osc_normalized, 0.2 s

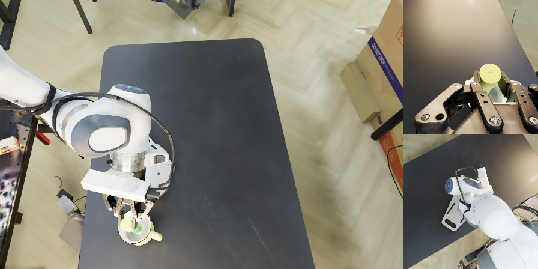R 515 -151 180, -16 -63 -76, -96 29 -3, 29. Camera 691 -291 907, 3 46 -89, 100 -7 0

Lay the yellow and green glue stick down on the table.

[0.063, -0.093, 0.089, 0.210, -0.059, 0.001, 1.00]
